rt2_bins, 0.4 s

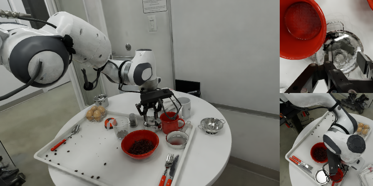R 747 -83 70, -3 2 -100, -76 65 3, 43. Camera 120 -516 576, 72 55 -43, 54 -83 -14

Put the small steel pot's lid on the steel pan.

0 128 129 124 128 129 129 126
